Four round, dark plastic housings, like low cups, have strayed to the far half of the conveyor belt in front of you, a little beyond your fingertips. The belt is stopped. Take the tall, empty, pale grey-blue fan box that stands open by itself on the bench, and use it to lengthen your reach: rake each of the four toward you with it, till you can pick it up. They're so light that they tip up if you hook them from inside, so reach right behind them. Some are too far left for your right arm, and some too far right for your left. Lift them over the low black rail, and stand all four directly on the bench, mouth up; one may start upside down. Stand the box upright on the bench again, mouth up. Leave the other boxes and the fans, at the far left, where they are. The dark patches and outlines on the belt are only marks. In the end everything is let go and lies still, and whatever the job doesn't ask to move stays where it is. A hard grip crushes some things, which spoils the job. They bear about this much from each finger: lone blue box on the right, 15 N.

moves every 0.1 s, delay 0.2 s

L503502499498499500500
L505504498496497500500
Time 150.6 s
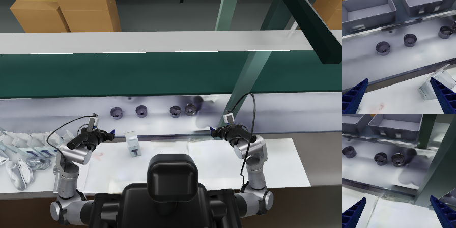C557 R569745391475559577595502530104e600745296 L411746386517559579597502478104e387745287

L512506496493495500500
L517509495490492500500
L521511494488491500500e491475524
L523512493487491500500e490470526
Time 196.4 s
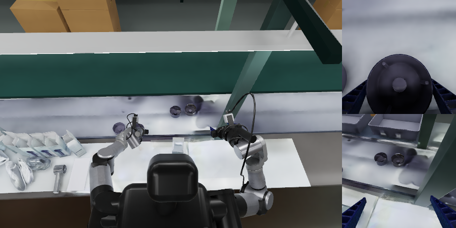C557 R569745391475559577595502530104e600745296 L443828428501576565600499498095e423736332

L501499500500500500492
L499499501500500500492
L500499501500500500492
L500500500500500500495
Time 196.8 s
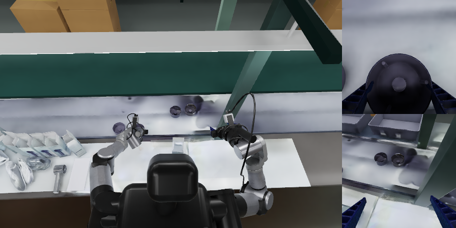C557 R569745391475559577595502530104e600745296 L444828428502576565600499498086e423736333

L501500500500500500495
L500494500500500500506
L500488499
L500475501
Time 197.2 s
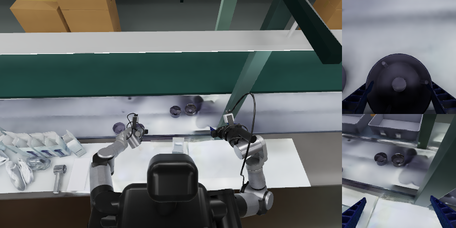C557 R569745391475559577595502530104e600745296 L444828428501576565600499499086e422735333

L502466500
L503470501e482489499
L504480501e489495498
L502492499
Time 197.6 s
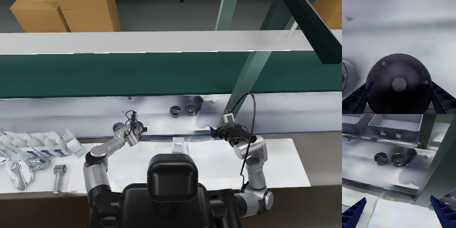C557 R569745391475559577595502530104e600745296 L443818428501576565600500499086e416730333

L500498499
hold
hold
hold
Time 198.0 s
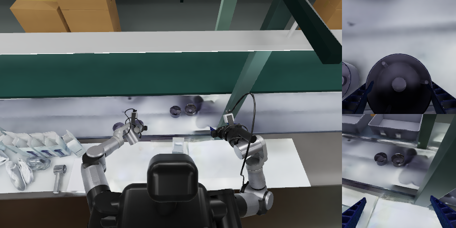C557 R569745391475559577595502530104e600745296 L444814428501576565600500498086e414729332

L501499493
L501499487
L503501475500502500500
L505501466
L506502468
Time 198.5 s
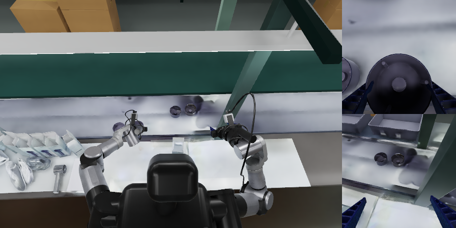C557 R569745391475559577595502530104e600745296 L444814424501576565600500498086e411729331

L508500468
L506499466499501500500
L507501463
L506502463499502500500e484509483
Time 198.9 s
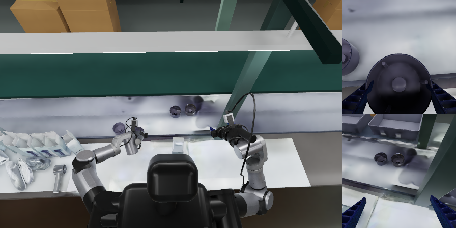C557 R569745391475559577595502530104e600745296 L446814411502576565600500498086e403729326

L505503462e485511481
L505503464
L504502479
L503509486
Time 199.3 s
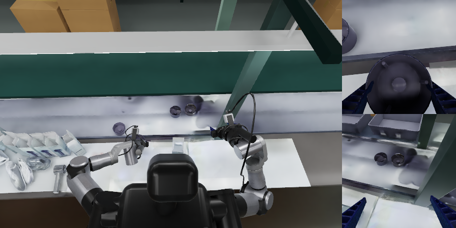C557 R569745391475559577595502530104e600745296 L448814397502576565600500496086e397732320

L500514487
L502517484499501500500
L501513488
L501511491
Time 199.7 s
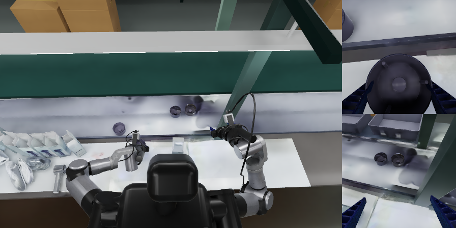C557 R569745391475559577595502530104e600745296 L449818391503576565600500495086e396734317

L501509492
L501508494
L500507497
L500507498
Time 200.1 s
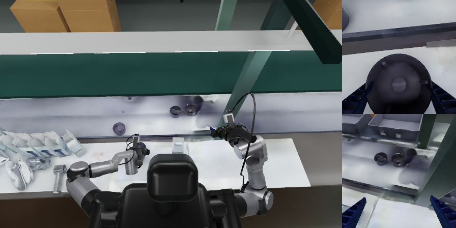C557 R569745391475559577595502530104e600745296 L450821387503576565600500495086e396737315

L499507498
L499507498
L499507498
L499504499500500500518
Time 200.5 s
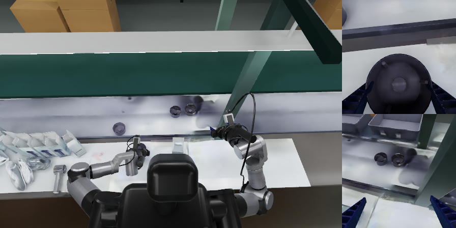C557 R569745391475559577595502530104e600745296 L450823387504576564600500495086e397738315

L499502499500500500518
L499501499500500500511
L499502499
L499502499
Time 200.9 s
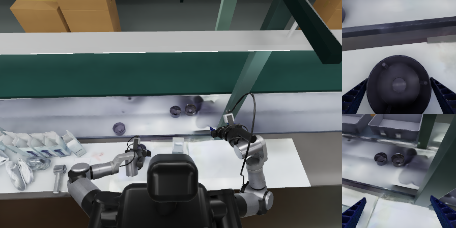C557 R569745391475559577595502530104e600745296 L450824387504576565600500495102e397738314

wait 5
L500493499
L500485499
L500467500
L499454502
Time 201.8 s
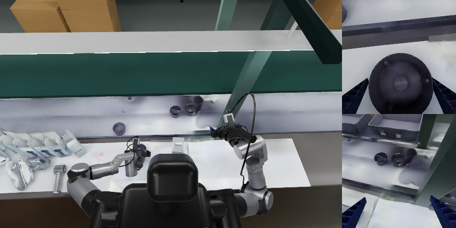C557 R569745391475559577595502530104e600745296 L449824386503577564600500495103e396737314

L489465512502498500500
L480481520502496500500
L474491521501495500500
L473493524503495500500e495498496
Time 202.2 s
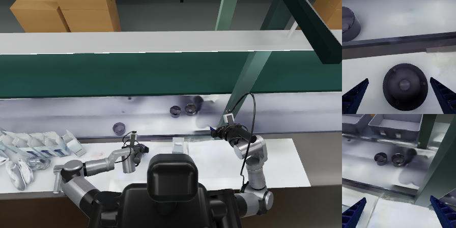C557 R569745391475559577595502530104e600745296 L446811388502576565600500497103e392730315

L472497524502494500500e497502495
L470501523502494500500
L482500515501496500500
L481500514501496501500
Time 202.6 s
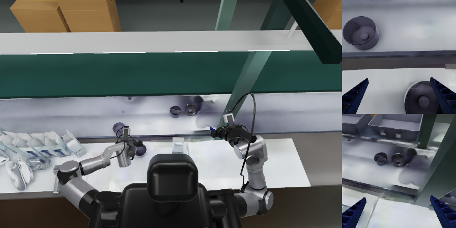C557 R569745391475559577595502530104e600745296 L435809397497574567600500505103e390729314

L477499520502496500500
L472498524502495500500
L481499515501496501500
L485498514501497501500
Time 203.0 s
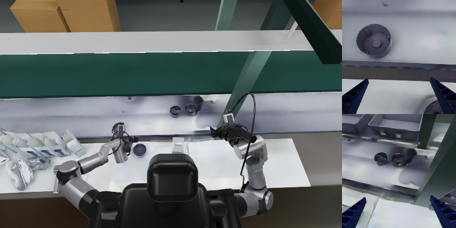C557 R569745391475559577595502530104e600745296 L426809404493573568599500511103e390728314

L486499514501497500500
L483498514501496500500
L489499511
L491498510501499500500
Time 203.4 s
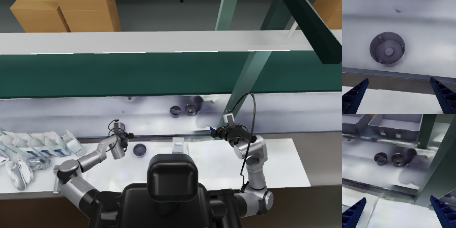C557 R569745391475559577595502530104e600745296 L418809409489572568599501516103e391728315

L493498509501498500500
L495499507
L497499506
L496499505501499500500
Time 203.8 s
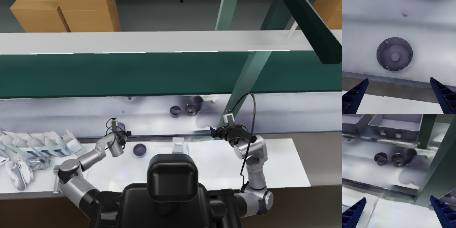C557 R569745391475559577595502530104e600745296 L414809412487572569598501518103e391728316

L497498504
L497499504
L496499504
L498499503
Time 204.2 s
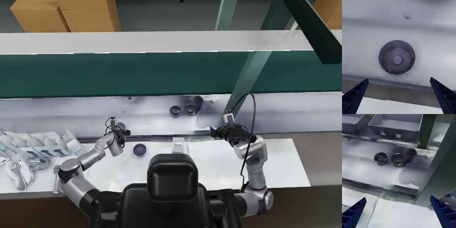C557 R569745391475559577595502530104e600745296 L412809414486571569598500519103e392728316

L500498502
L501499501
L501499501
L501499501
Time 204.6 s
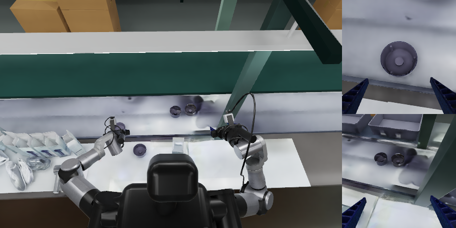C557 R569745391475559577595502530104e600745296 L411809414486571569598500520103e392728317

L501499501
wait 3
L500506505500499500500
L499512510
L496520516
L493525520
L492527520501499500500
L492527520
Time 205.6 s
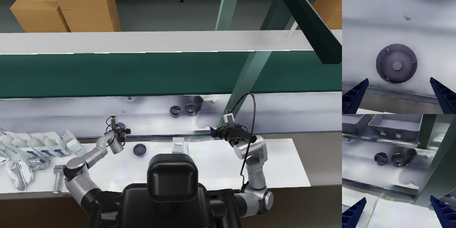C557 R569745391475559577595502530104e600745296 L411815420486571569598500520103e397732320

L492522517
L493516515
L493510511
L494507507
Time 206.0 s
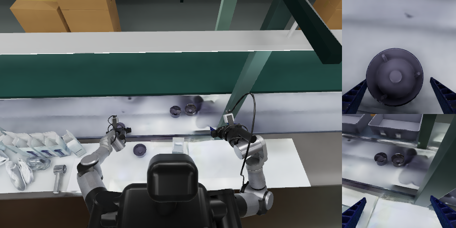C557 R569745391475559577595502530104e600745296 L410825427487570570598499520103e409737325

L495503504500499500495
L497501501500499500495
L499500500500499500492
L500500500500500500492
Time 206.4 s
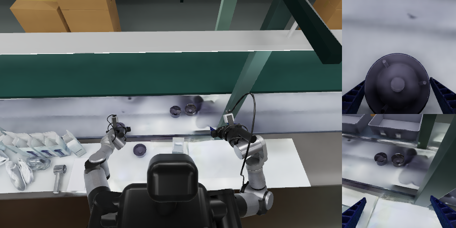C557 R569745391475559577595502530104e600745296 L408828430486570570598499521100e416739328

L501500500500500500492
L500500500500500500492
L500500500500500500492
L500500500500500500492
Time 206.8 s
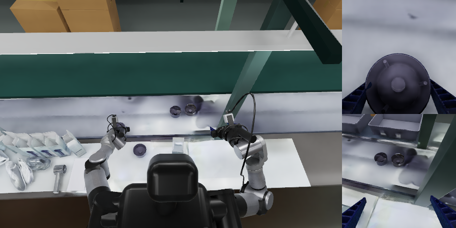C557 R569745391475559577595502530104e600745296 L408828430486570570598499521089e416739328

L500500500500500500492
L500500500500500500495
L500500500500500500495
L500494500500500500506
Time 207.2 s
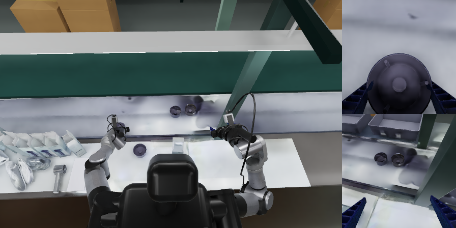C557 R569745391475559577595502530104e600745296 L408828430486570570598499521086e416739328

L500488500
L500476500
L501468499
L502472500
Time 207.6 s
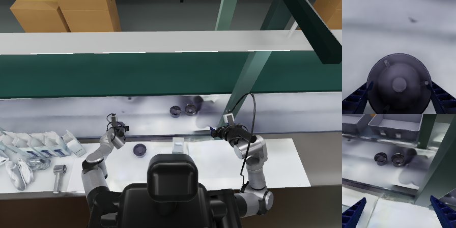C557 R569745391475559577595502530104e600745296 L408824430485570569598499522086e412737327

L505480501
L503491500
L501497500e499503498
Le501505498
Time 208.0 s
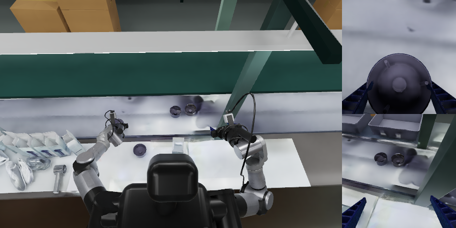C557 R569745391475559577595502530104e600745296 L408814430485570570598500521086e405732326

L501502499
hold
hold
hold
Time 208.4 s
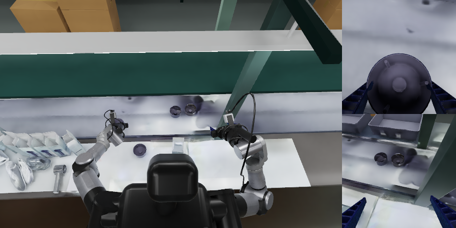C557 R569745391475559577595502530104e600745296 L408814430486570570598499521086e404732325

hold
L500500492
L501500485
L504501473499501500500
L507500466
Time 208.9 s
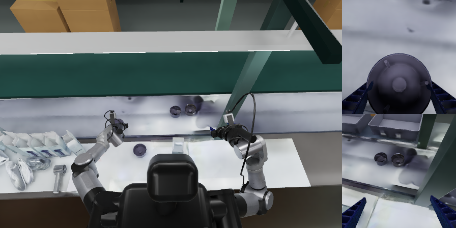C557 R569745391475559577595502530104e600745296 L408814428485570570598499522086e402732324

L507500466499502500500
L508500466
L507499465
L507501463500502500500
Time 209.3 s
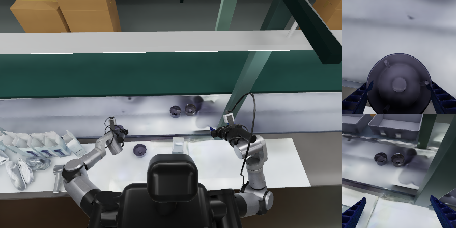C557 R569745391475559577595502530104e600745296 L410813416485571569598500521086e394732316

L505501477e489504483
L504501475e490504483
L505500469
L507503463499501500500
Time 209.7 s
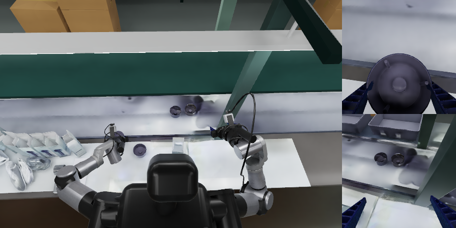C557 R569745391475559577595502530104e600745296 L412813404486570570598500519086e388732308

L505501476
L503507483
L501513485
L502517483
